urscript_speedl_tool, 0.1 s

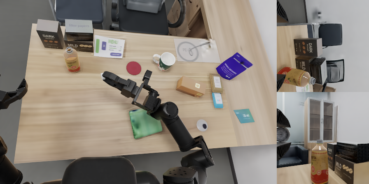R 6 738 326, -90 0 43, 0 100 0, 30. L -350 726 295, 21 27 94, 98 -1 -21, 94. Camera 946, 20 92 33, 98 -21 0

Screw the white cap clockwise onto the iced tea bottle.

speedl(in_tool([0.000, 0.000, 0.000, 0.00, 0.00, 0.00]), a=5) # right
rq_move(255) # right
speedl(in_tool([-0.001, 0.041, 0.012, -0.15, 0.00, 0.02]), a=5) # left
rq_move(107) # left
